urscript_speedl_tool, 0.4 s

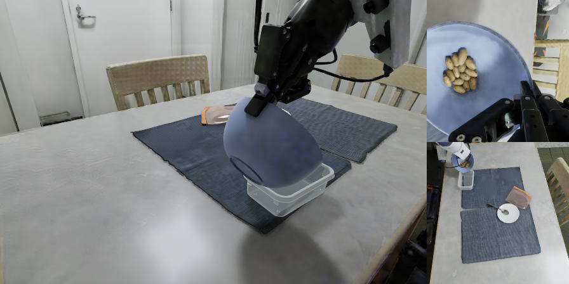R 62 117 323, -54 72 -44, -56 -69 -45, 5. Camera 314, 2 46 89, 100 -5 0

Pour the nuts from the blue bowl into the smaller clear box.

speedl(in_tool([0.000, -0.070, -0.089, -0.85, 0.00, 0.00]), a=5)
rq_move(255)
